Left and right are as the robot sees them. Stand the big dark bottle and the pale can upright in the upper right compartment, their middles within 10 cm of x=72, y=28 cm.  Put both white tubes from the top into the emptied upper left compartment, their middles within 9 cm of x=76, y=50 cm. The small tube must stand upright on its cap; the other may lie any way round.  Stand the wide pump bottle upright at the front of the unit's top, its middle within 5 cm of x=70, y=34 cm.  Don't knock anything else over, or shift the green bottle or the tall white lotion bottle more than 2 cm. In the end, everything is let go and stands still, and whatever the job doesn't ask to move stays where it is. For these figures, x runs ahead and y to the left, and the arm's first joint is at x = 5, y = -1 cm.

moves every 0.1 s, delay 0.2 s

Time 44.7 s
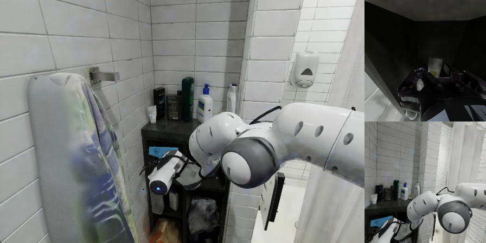C522 R486640471507520598600500492063e547556342

hold
hold
hold
hold
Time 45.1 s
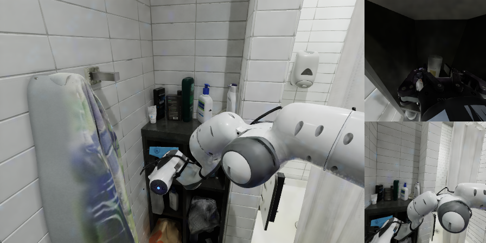C522 R487641471508521597600500492063e548556342

hold
R501500502500500500509
R502500505500500500509
R503500510500500500507
R502500514
R502500516
R501501516
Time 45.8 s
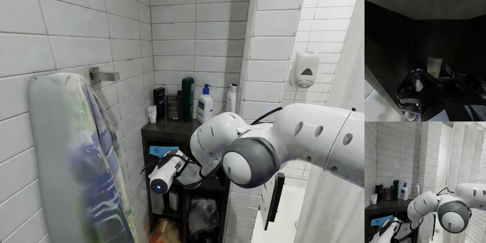C522 R487641473508521597600500492072e549557342

R500501512
R499501507
R497501503
R496500501
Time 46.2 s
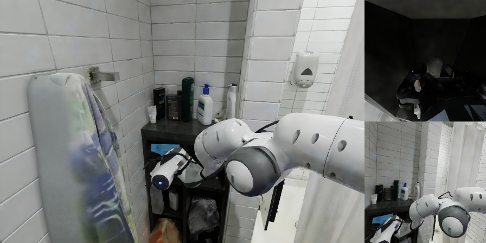C522 R488641477508522597600499492072e551563342

R496499500
R497499500
R498500500
hold
